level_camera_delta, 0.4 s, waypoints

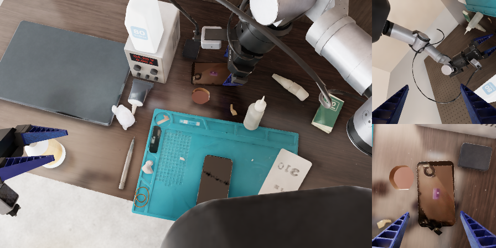R 99 737 403, -34 94 2, 7 0 100, 79. L -216 534 148, 99 -1 11, -7 70 71, 82. Camera 777, 0 94 33, 100 0 0

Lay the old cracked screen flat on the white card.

R500530504499502501501 L500500500500500500501
